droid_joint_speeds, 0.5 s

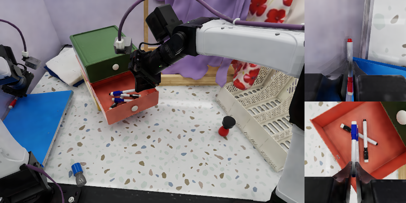R joints 44 110 94 -37 -31 -39, 297 84 170, 1 74 -68, 100 5 6, 9. L joints 31 111 58 6 -7 40, 366 580 24, 51 46 -73, 6 -86 -50, 8. Camera -111 8 568, 66 4 -75, 8 -100 2

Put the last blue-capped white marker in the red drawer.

[-0.02, 0.27, -0.03, 0.22, -0.02, -0.01, 1.00, 0.00, 0.00, 0.00, 0.00, 0.00, 0.00, 1.00]
